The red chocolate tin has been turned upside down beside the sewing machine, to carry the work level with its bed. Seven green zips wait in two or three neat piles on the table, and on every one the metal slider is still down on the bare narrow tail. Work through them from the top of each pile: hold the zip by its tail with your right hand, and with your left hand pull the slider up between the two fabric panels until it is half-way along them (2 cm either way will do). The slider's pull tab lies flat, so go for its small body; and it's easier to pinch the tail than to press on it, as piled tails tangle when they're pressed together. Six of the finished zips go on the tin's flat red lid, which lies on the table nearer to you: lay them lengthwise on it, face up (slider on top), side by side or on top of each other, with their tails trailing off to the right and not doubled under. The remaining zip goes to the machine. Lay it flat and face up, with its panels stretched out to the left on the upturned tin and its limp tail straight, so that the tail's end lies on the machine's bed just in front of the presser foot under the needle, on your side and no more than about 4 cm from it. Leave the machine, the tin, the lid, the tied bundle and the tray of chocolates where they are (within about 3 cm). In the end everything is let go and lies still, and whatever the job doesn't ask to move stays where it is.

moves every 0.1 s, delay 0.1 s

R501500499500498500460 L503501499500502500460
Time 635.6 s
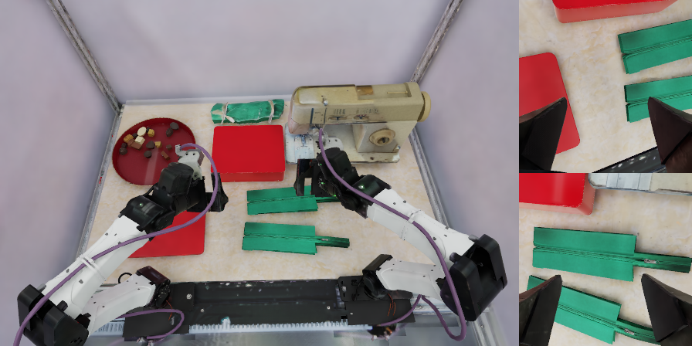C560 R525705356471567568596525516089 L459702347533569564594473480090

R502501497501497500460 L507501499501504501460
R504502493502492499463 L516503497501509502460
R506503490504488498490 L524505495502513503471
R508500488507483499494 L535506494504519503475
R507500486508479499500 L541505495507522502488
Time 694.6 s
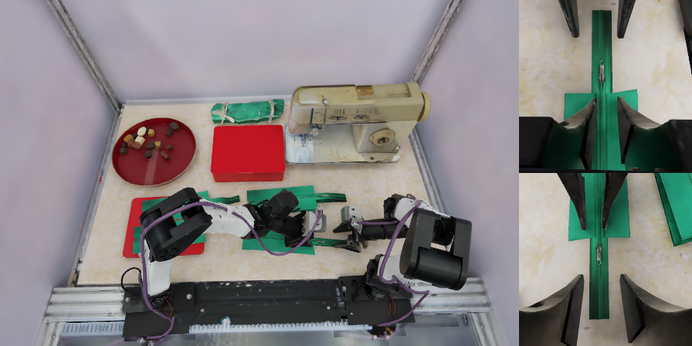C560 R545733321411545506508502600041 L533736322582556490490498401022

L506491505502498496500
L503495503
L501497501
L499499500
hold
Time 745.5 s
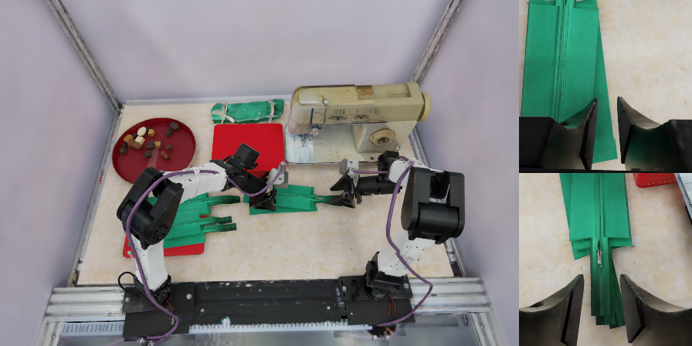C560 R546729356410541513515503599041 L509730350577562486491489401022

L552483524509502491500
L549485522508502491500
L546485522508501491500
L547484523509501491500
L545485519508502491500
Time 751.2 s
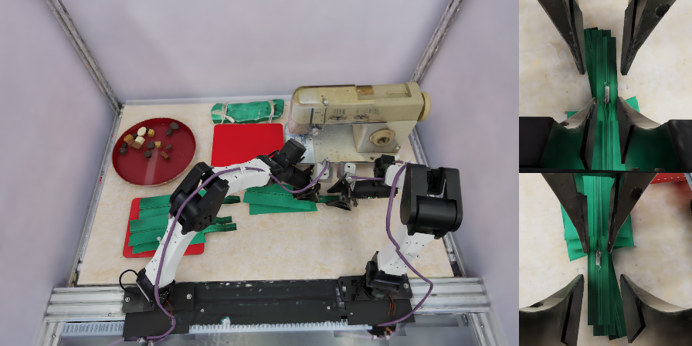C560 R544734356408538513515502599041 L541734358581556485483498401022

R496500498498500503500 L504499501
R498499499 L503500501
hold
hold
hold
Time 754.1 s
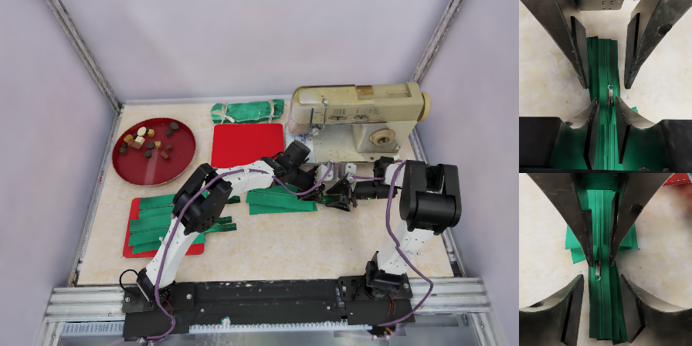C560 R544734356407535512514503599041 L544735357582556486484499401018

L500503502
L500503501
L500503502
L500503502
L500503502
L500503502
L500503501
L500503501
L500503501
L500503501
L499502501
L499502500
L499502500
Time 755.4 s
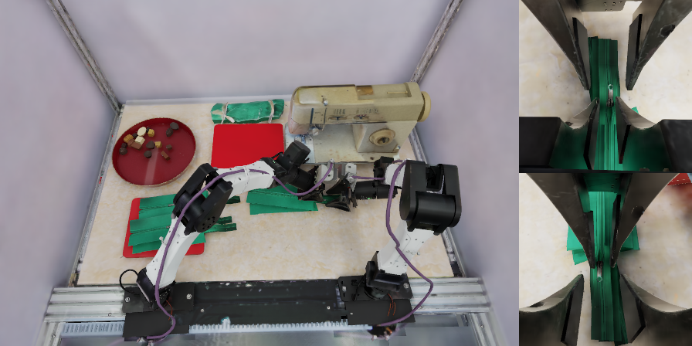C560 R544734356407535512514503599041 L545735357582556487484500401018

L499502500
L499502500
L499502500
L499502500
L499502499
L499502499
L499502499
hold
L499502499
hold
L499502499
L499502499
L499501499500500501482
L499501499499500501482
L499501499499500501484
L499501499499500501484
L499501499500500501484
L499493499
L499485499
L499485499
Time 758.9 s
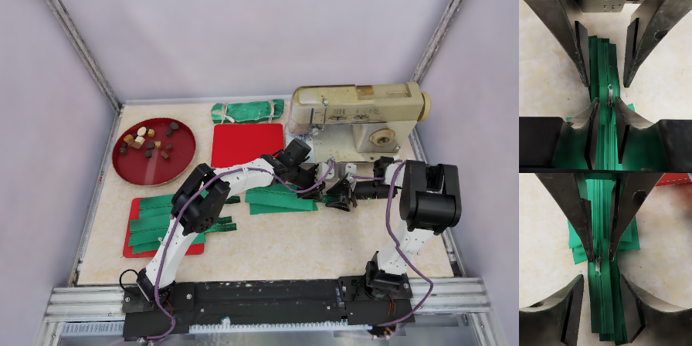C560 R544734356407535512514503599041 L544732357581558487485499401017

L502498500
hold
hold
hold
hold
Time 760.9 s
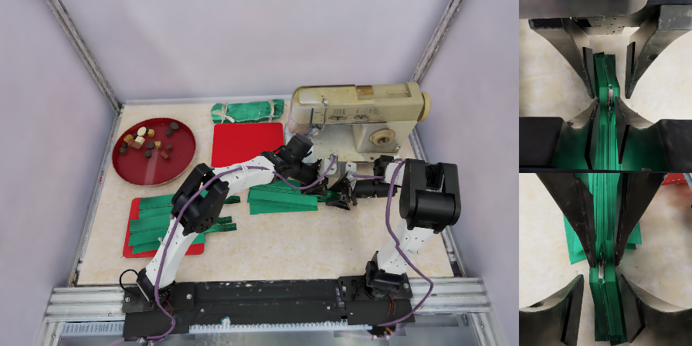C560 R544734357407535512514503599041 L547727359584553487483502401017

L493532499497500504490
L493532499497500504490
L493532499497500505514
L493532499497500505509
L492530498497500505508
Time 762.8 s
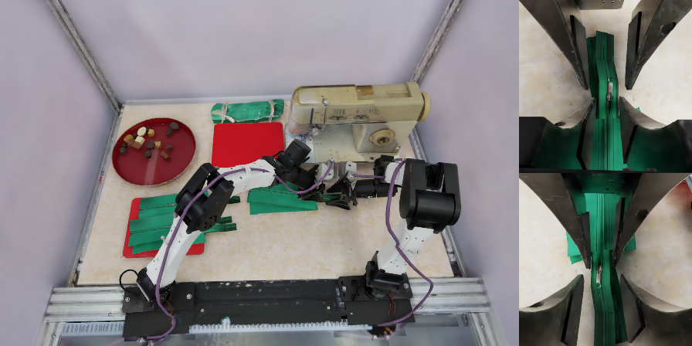C560 R544734357407536512514503599041 L545735358582556485483499401025

L500491497
L500490497
L500491498
L499491499
L499491500
L500491500
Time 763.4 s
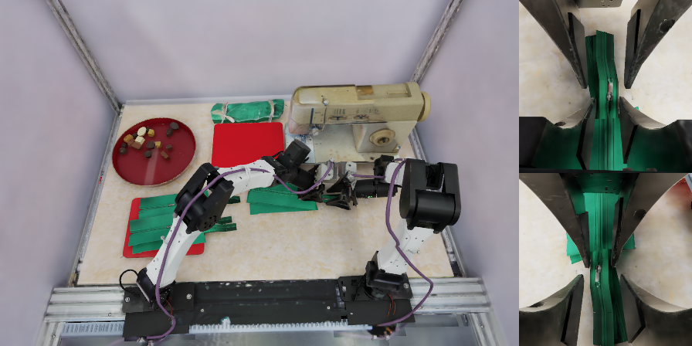C560 R544734357407536512514503599041 L544736358581556485483499401025

L500491500
L501492501
L502494501
L502496501
L502498500
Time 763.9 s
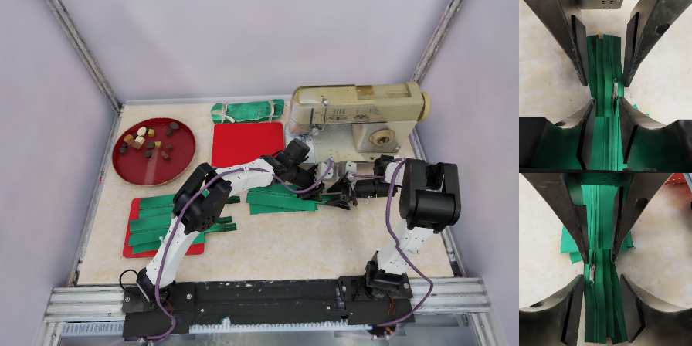C560 R544734357407536512514503599041 L544734358581557486484499401025

L502498500
L502498500
L502499500
L502498500
L502498500
L502499500
L502499500
L502499500
L502498500
L502499500
L502499500
R501500498 L502496500
R502500497 L502494500
R505499494 L502494501
R507499491 L501494501
R507499491 L502494499503500499500
R505499491 L503495497506500499500
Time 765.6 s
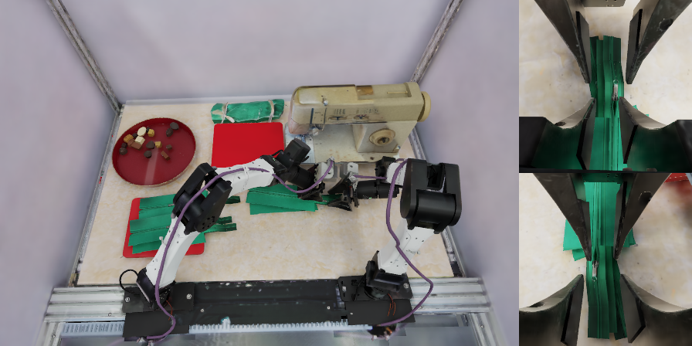C560 R546734356407535513515504599041 L544734358581556486484499401025

R503499493 L504495494510500499500
R501500494 L503497493513500498500
R501500496 L503500494514500499500
R500500497 L502503498514500498492
R500500497 L502504501514499498492
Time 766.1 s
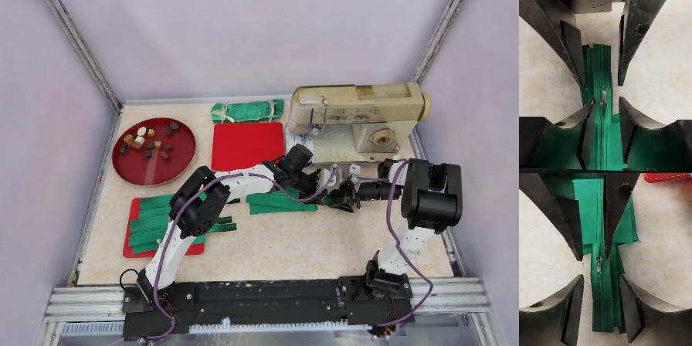C560 R546734355407535512514504599041 L546732354582556490483508402023

R501500497 L500506504511499499494
R501500497 L500505505509499499500
R500500497 L500502506507499499500
R500500498 L499503505505499500500
L498504504504500500500
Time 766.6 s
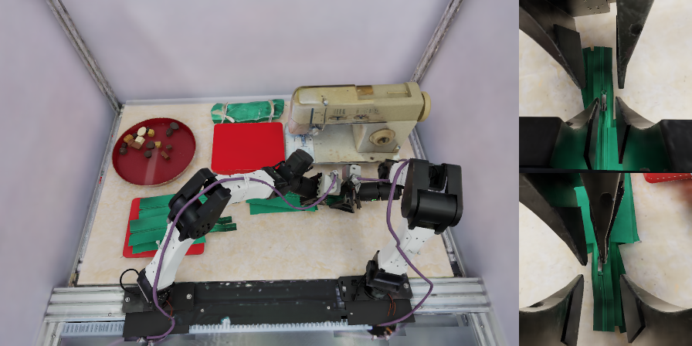C560 R546734354407535512514503599041 L546733354583555495484515402017

R500501498 L498503503504500500500
R500501498 L498503503503500500500
R500502498 L498503502
R500502498 L498502502
R500502498 L499501501
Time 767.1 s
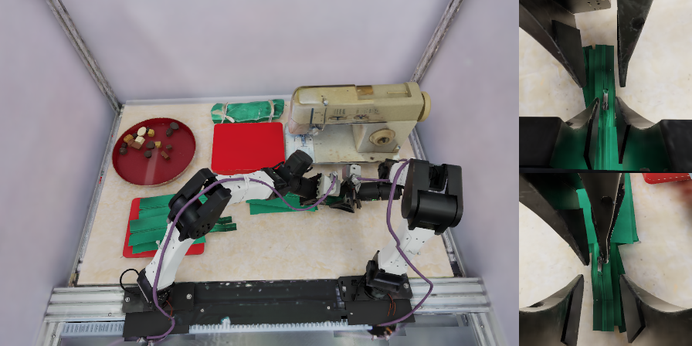C560 R546733354407535512514503599041 L546734355583555496484517403017

R500502498
R500501498
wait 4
L499499501
L498499502
L498502503
L498506503
L499508502
L500510501
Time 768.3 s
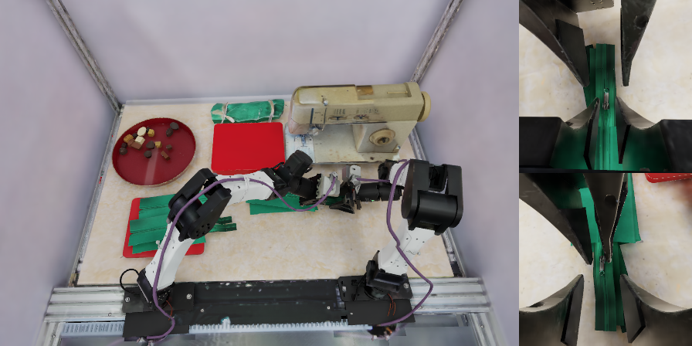C560 R546734354407535512514503599041 L546734355583555497484518403017

L499511501
L499512500
L498512500
L498512500
L498512500
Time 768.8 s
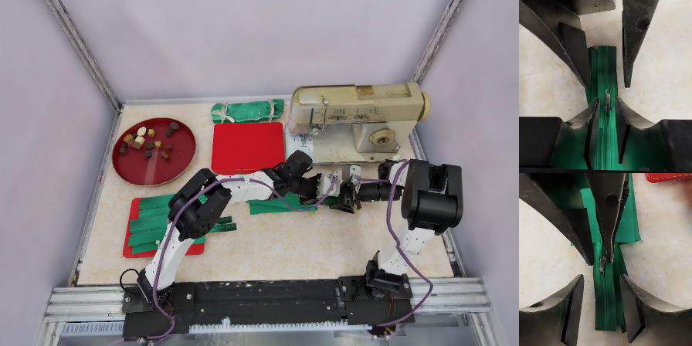C560 R546734354407535512514503599041 L547734355584554497484519403017

L498512500
L498512499
L498512499
L498512499
L498511499
L498509499
L498506499
L498506500
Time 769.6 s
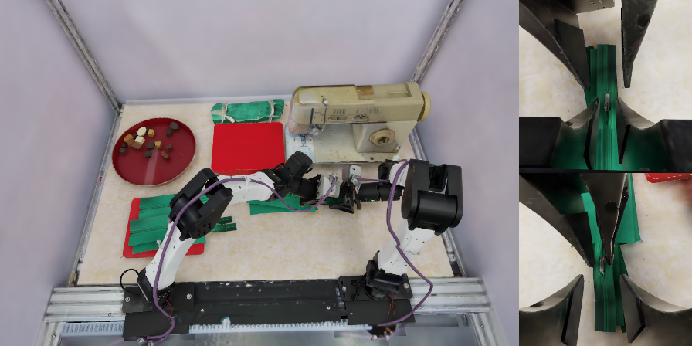C560 R546734354407535512514503599041 L547735355584554497484519403017

L498506500
L498505500
L498505499
L497505499
L497505500
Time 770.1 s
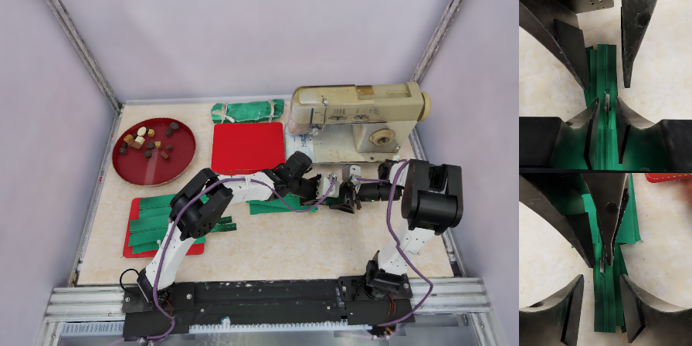C560 R546734354407535512514503599041 L547735355584554496483519403017

L498505499
L498505499
L498504500
L498504500
L498504499
L498503500
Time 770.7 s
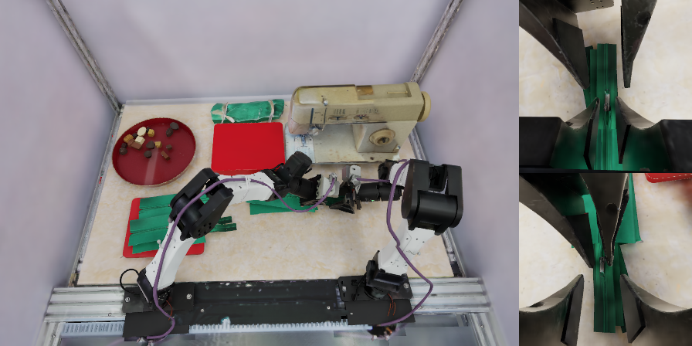C560 R546734354407535512514503599041 L547735355584554496483519403017

L498503500
L498503500
L498503500500499502482
L498503500500499502482
L498503499500499502490
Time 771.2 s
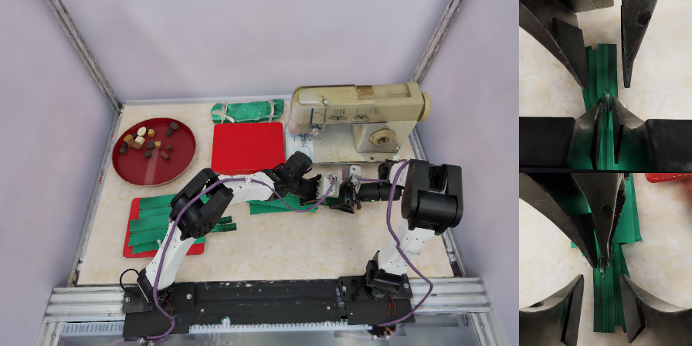C560 R546734354407535512514503599041 L547735355584554496483519403009

L498502500500500501493
L498502500500500501493
L499501499500500501493
L499492499
L499482499
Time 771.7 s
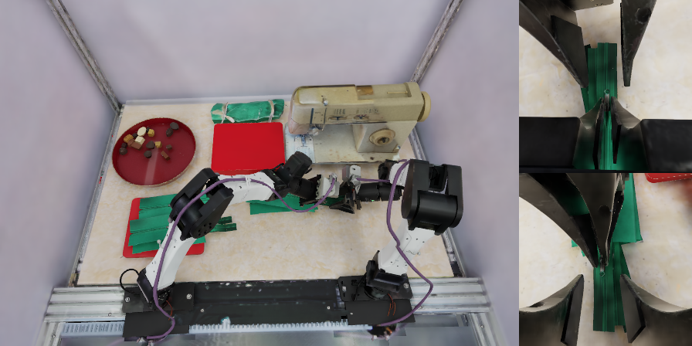C560 R546734354407535512514503599041 L547736355584555496483519403008

L499481500494500501493
L500482500489500501493
L501483502485500500493
L503484503483500498493
L504484501487501496493
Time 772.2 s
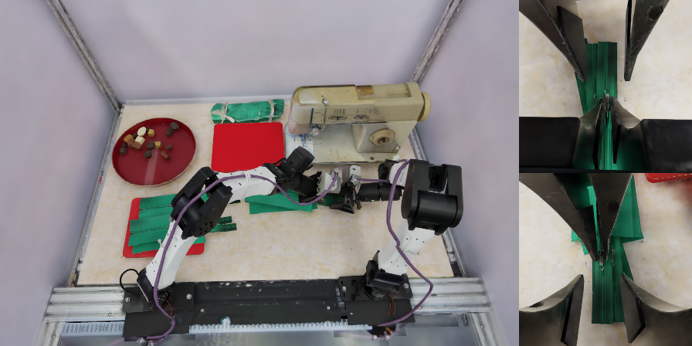C560 R546734354407535512514503599041 L545735355580560492484508402008

L505484498492501495493
L505485497496502495493
L507485497498502494493
L507484498499502494493
L508484499499502494493
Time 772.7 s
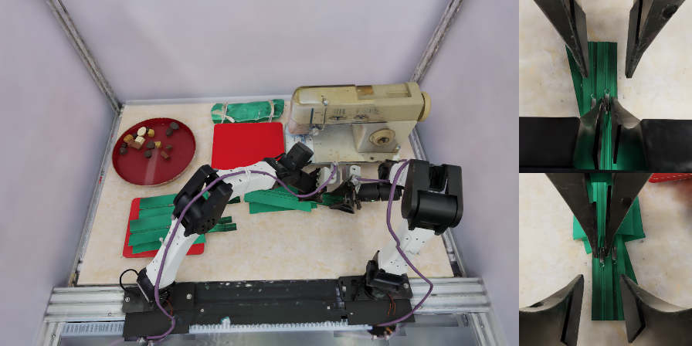C560 R546734354407535512514503599041 L544735355579560487485499401008

L508484500500502494493
L508484501501502494493
L509483502502502494493
L508483504503501494493
L508484505504501495493
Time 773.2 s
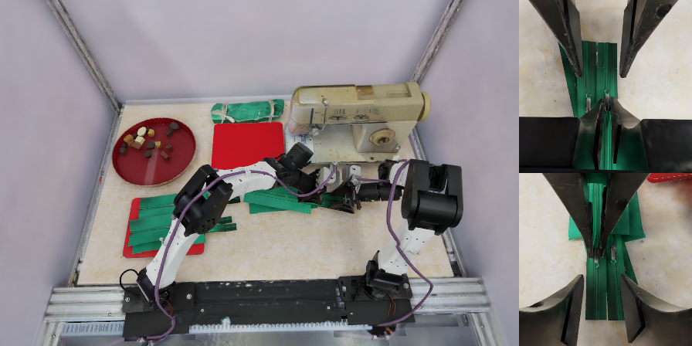C560 R546734354407535512514503599041 L544735354579559484484495401008

L507486505504500495493
L506488505504500496493
L504490503503500497493
L502493502
L500494501
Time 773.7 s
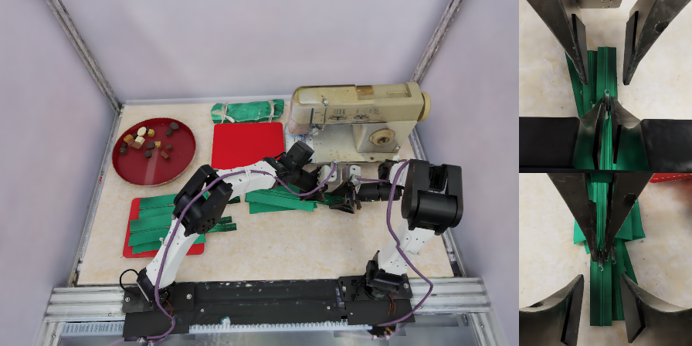C560 R546734354407535512514503599041 L546733355581557485483498401008

L500495500
L499495500
L499495500
L499496500
L499496500
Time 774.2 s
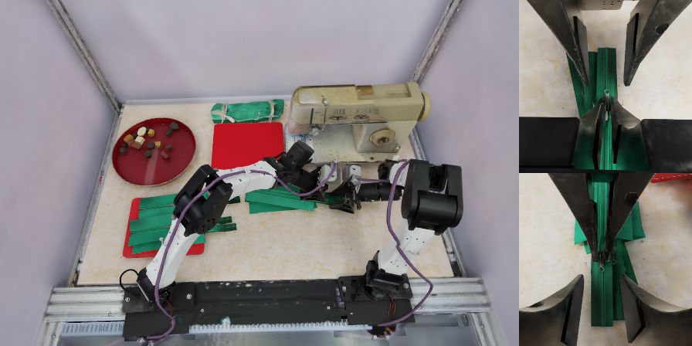C560 R546734354407535512514503599041 L546732355581556486483499401008

L499497499
hold
L499502499
L499504499
L499505499
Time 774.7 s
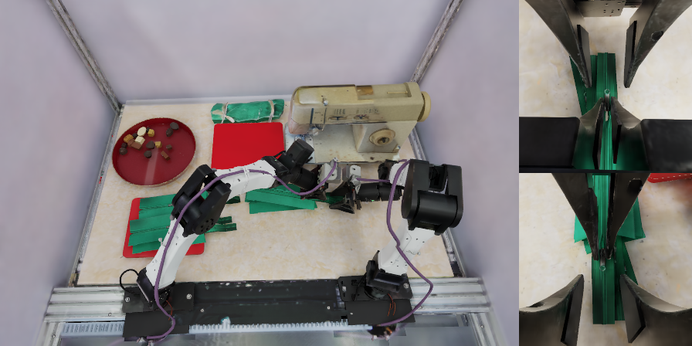C560 R546734354407535512514503599041 L546730355582556486484500401008

L499505499
R500500500500500500460 L499505499
R500500500501500500460 L499504499
R500500500500500500471 L499504499
R499500500500500500476 L499504500
R499500500500500500476 L499504500
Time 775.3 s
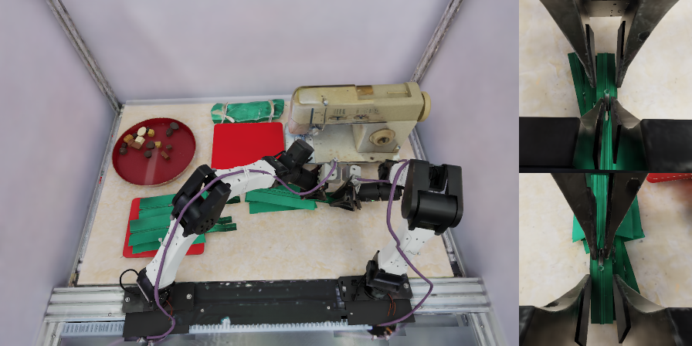C560 R547734354407536512514503599025 L546731355582555486483499401008

R500500500500500500476 L499504500
L499504500
L499504500
L499504500
L499504500
L499504500
L499504500
L499504500
L499504500
L499504500
L499504500
L499503500
L499503500
L499503500
L499503500
L499503500
L499502500
L499502500
L499502500
L499502500
L499502500
L499502500
L499502500
hold
L499502500
hold
L494502501
L488502501
R499498500 L473500503
R499496500 L459498505
R499495500 L458497505
R499489500 L456492505
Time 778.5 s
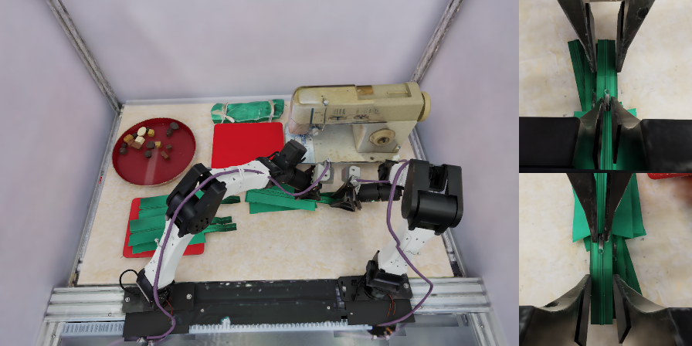C560 R546734354407536512514503599025 L541731356583554486483501401008

R501486499 L453487505498500503493
R503482500 L445483506497499503493
R503485500 L452484506497498503493
R504477499500500497490 L445476506497498504493
R506470499499500496490 L438468506497497504493
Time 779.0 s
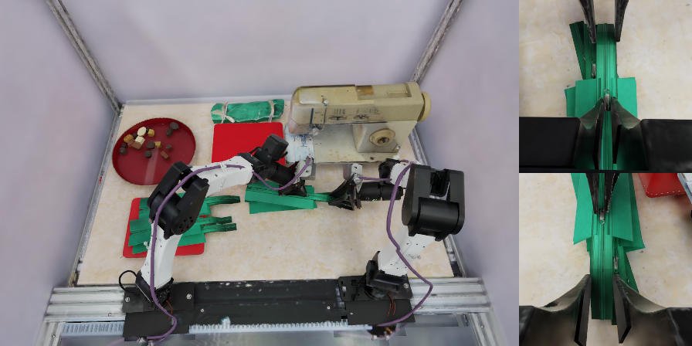C560 R545728352406532512514503599025 L528725357583553484480502402008

R506468499500499495490 L441467506496497504493
R506471499500499496490 L448469504497497504493
R506485497498499496490 L468482499496498503493
R506497497498499496490 L480492497496499503493
R506501499499499495490 L487496498497499503493
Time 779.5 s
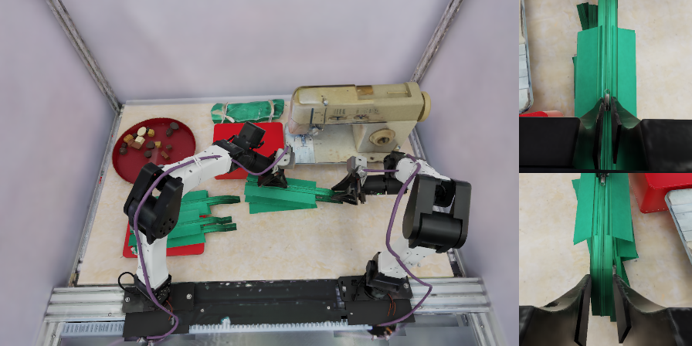C560 R545718352406532513514503599025 L514716359583554486482501402008

R505501501500499496490 L491495500
R504501502500499496490 L493494501
R504500503501500496490 L494493502
R504500504501500496490 L496493502
R503500504502500497490 L497492502
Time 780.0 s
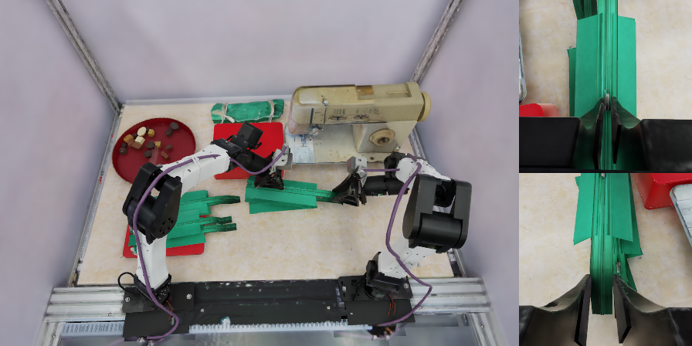C560 R546718351407534511514505599025 L511717359581556485482499402008

R503499504502500498490 L499492502
R502499503 L500492502
R501500503 L502494501
R501501502 L502495500
R501501502 L503495500
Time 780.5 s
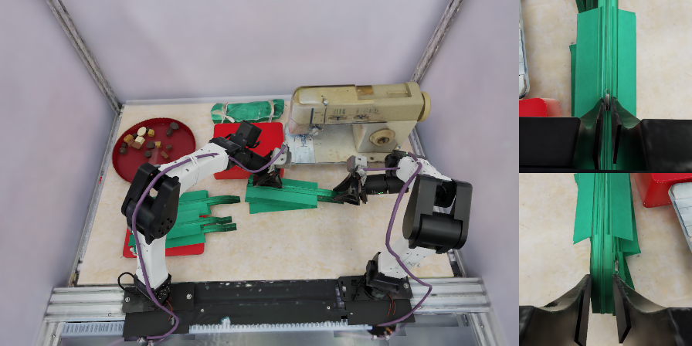C560 R546718351407536511514504599025 L510716359581557486483499401008

R500501502 L503495500
R500501502 L503496500
L503496500
L503496500
L503496500
L503496500
L503496500
L503496500
L503497499
